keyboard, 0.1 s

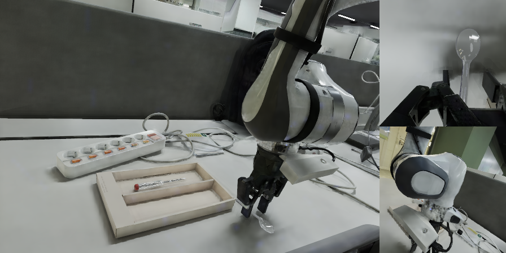R 221 355 472, 1 100 -1, -87 0 -50, 49. Camera 370, 7 35 93, 98 -18 0

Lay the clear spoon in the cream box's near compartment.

> x1
